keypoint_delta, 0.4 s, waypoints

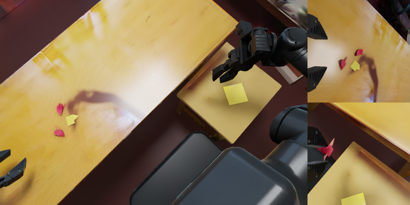R 266 929 319, -31 94 -15, 95 30 -10, 28. L -446 791 0, 32 71 63, 90 0 -44, 56. Camera 904, 0 97 23, 100 0 0

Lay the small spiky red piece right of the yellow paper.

R406382506498496501468493516 L500500500504500498496500502
